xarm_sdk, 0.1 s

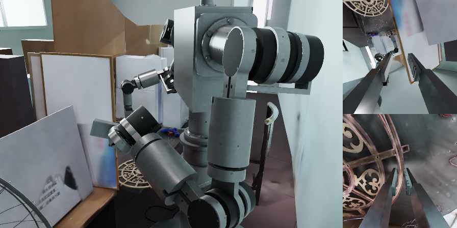R 294 -639 51, -1 1 -100, -8 100 1, 11. L 334 42 359, 8 -96 -27, 95 0 30, 26. Base. Camera 281 876 704, -15 -93 -34, -99 16 0
right.set_servo_cartesian([294.3, -639.0, 50.8, 179.6, -0.3, -175.7])
right.set_gripper_position(122)
left.set_servo_cartesian([333.7, 41.9, 359.2, 131.5, 66.4, 43.9])
left.set_gripper_position(286)
base.move(0.0, 0.0, 0.0)

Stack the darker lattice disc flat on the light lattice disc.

right.set_servo_cartesian([290.7, -637.7, 58.6, 179.6, -0.3, -175.7])
right.set_gripper_position(0)
left.set_servo_cartesian([333.8, 41.7, 359.2, 131.5, 66.4, 44.0])
left.set_gripper_position(277)
